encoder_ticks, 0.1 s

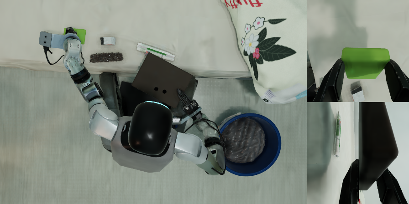R joints 3 -45 20 1 -80 -27 -47, 168 -84 530, 63 77 2, 1 -4 100, 20. L joints -43 27 51 5 -86 37 89, 267 385 566, 28 40 -87, 94 4 33, 50. Camera 145 3 1895, -3 0 -100, 25 -97 -1
2083,1534,2274,2060,1138,1745,1514,20,1558,2357,2625,2101,1071,2464,3060,50

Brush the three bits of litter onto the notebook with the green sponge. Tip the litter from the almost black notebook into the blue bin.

2030,1558,2358,2018,1076,1701,1584,0,1546,2354,2437,2076,1183,2522,3008,10
